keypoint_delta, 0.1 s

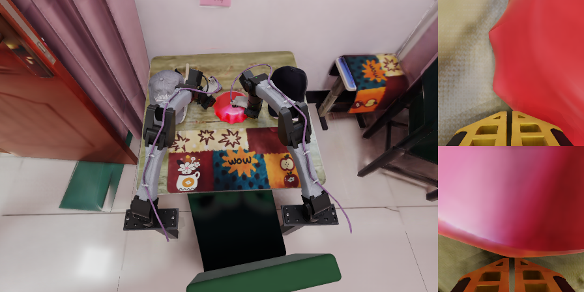R 141 939 652, 3 100 8, 35 -8 93, 0. L -48 938 741, 52 77 37, 58 0 -82, 0. Camera 951, -2 89 46, 100 2 0

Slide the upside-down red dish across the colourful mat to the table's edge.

R495501504497500506497500506 L513506496504498495505499496
